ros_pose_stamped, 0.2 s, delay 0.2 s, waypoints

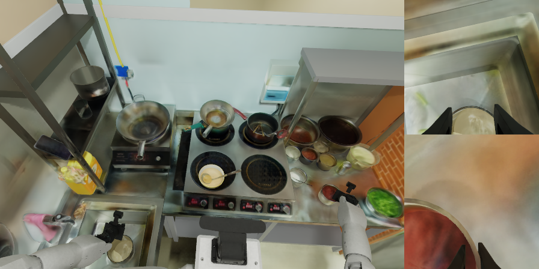R 593 -771 -72, 54 -32 -78, -51 -86 0, 11. L 301 528 -18, 63 1 -78, -14 -98 -13, 36. Camera -42 76 1209, 64 3 -77, 7 -100 2
right_pose: {position: {x: 0.5927, y: -0.7715, z: -0.0722}, orientation: {x: 0.909, y: -0.251, z: 0.321, w: 0.090}}
right_gripper: {position: 0.0110}
left_pose: {position: {x: 0.3005, y: 0.5280, z: -0.0182}, orientation: {x: -0.938, y: 0.090, z: -0.332, w: 0.035}}
left_gripper: {position: 0.0356}

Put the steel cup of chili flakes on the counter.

right_pose: {position: {x: 0.5557, y: -0.7782, z: -0.0993}, orientation: {x: 0.918, y: -0.225, z: 0.316, w: 0.085}}
right_gripper: {position: 0.0000}
left_pose: {position: {x: 0.3526, y: 0.4388, z: 0.0507}, orientation: {x: -0.885, y: 0.241, z: -0.394, w: 0.051}}
left_gripper: {position: 0.0359}
